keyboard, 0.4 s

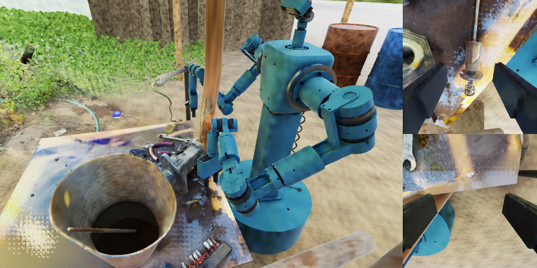R -55 703 1282, -1 100 1, -12 -1 99, 72. L 45 760 708, -2 99 -12, 74 10 67, 51. Camera 835, 0 56 83, 100 0 0

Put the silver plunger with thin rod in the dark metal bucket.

L> d1 f55 s3 i6 e5 l2 x7
